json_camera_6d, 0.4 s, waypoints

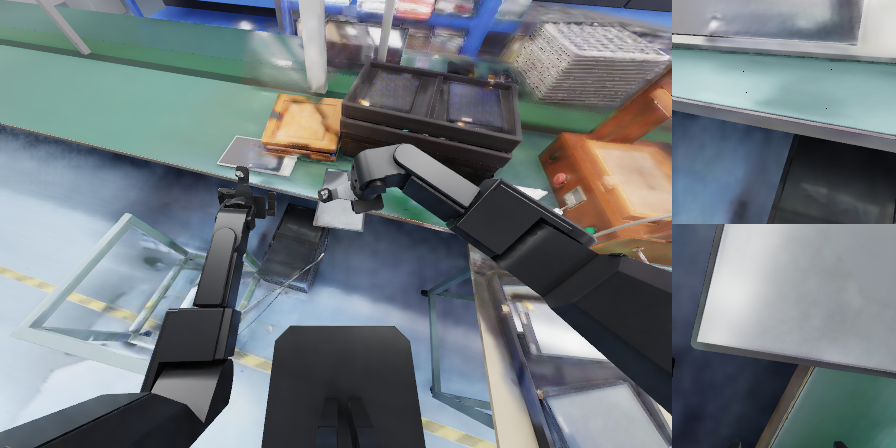R 65 -56 564, 0 25 97, -17 -95 24, 29. L -245 -88 635, -9 -48 87, 99 7 14, 99. Base. Camera 581, 0 -50 -87
{"right": {"position": [0.065, -0.056, 0.564], "rotation": [-0.985, 0.164, -0.047, -0.171, -0.955, 0.244], "gripper": 0.029}, "left": {"position": [-0.245, -0.088, 0.635], "rotation": [0.124, -0.873, -0.471, 0.988, 0.066, 0.137], "gripper": 0.099}, "base": [0.000, 0.000, 0.000]}

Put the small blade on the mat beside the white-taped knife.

{"right": {"position": [0.065, -0.056, 0.564], "rotation": [-0.985, 0.164, -0.048, -0.171, -0.955, 0.244], "gripper": 0.030}, "left": {"position": [-0.245, -0.088, 0.635], "rotation": [0.124, -0.874, -0.471, 0.988, 0.066, 0.137], "gripper": 0.099}, "base": [0.019, -0.001, 0.006]}
